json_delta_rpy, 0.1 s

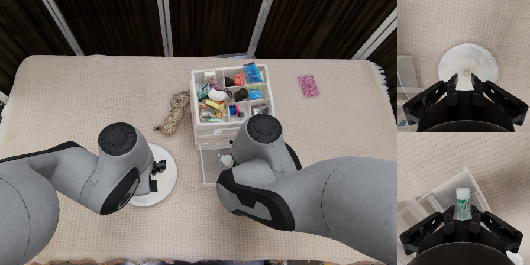R 454 -107 38, 3 0 -100, -94 33 -3, 43. L 400 175 66, 2 1 -100, -18 98 0, 36. Camera 239 24 860, 35 0 -94, 6 -100 2

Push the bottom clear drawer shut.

{"right": {"grip": 0.50}, "left": {"position": {"x": -9.3, "y": -10.1, "z": 0.8}, "rotation": {"roll": 0.5, "pitch": -1.3, "yaw": 0.0}, "grip": 0.33}}
